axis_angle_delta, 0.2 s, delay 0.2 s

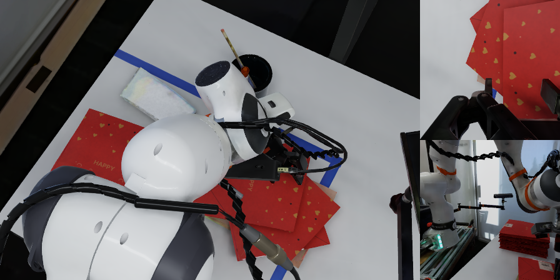R 484 -294 105, -21 -49 -85, 14 84 -52, 61. Camera 50 -183 1251, 40 5 -91, 12 -99 0

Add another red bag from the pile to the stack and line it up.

position: 2.2 6.3 -0.1; rotation: -0.27 0.67 -0.70 7.8; gripper: 6.0
